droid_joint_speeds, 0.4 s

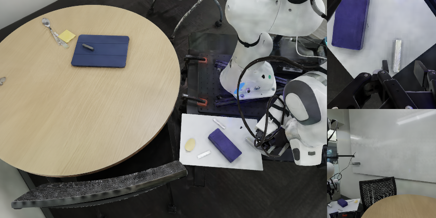R joints 81 -1 25 -167 -17 153 -19, -59 265 97, 20 -17 -97, -64 -77 0, 44. Camera 268 542 848, 3 -45 -89, -100 -7 0

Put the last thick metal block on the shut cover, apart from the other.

[-0.11, 0.30, -0.09, 0.03, -0.51, 0.19, 0.44, 0.50]
